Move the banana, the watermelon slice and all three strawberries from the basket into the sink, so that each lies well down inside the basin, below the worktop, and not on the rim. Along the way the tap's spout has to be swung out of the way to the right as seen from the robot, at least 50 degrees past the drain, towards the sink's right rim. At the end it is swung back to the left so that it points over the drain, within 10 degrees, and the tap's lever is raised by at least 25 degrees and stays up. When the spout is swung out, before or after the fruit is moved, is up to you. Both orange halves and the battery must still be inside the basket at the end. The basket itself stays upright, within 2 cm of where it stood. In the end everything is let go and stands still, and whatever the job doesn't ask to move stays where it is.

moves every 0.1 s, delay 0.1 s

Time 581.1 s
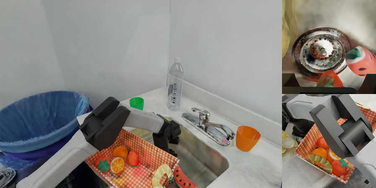C529 R515664350513597478586478454039

R510499500502501497525
R509498500502501497517
R509498500502501498500
R509498500502501498500
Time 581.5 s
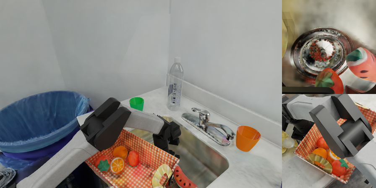C529 R516664350514597478586477454063

R508498500502500498500
R508497502502500498500
R506497503
R504496504
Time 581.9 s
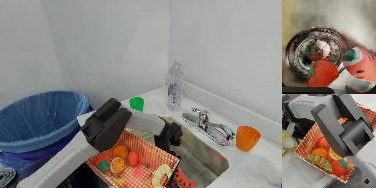C529 R517664349514597478585477453063

R502497503
R501497502
R500498502
R500498501
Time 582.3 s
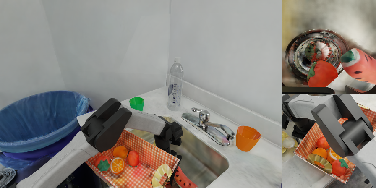C529 R518664349515597479585477453063

R501498501
R501498501
R500498501
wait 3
R499483507501501499500
R499468514501501497500
R498452527503504495500
R496440541505506492500
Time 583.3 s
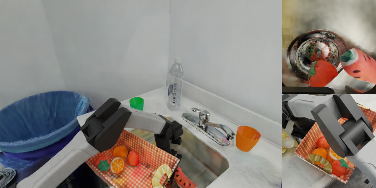C529 R518661351515597479585477453063

R494428545509508490500
R491422541511510490500
R488419526512511492500
R487419517514512494500
